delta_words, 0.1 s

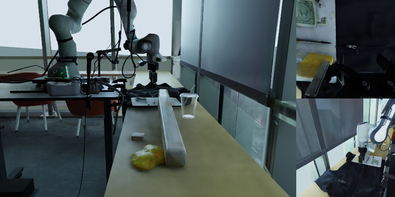R 34 277 1619, 0 100 0, -16 0 99, 78. Camera 365, 0 22 98, 100 0 0

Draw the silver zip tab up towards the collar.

R right 1 down 19 near 1 tipaway 0 close 40
